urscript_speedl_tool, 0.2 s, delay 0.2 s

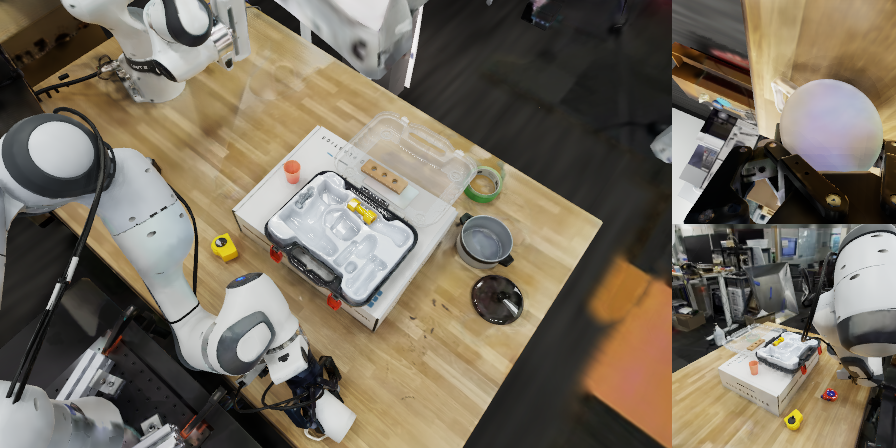R -7 964 51, 45 65 -62, 52 38 77, 69. Camera 1001, 1 89 45, 100 -1 0

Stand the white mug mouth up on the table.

speedl(in_tool([-0.002, -0.001, 0.001, 0.00, -0.01, -0.02]), a=5)
rq_move(172)
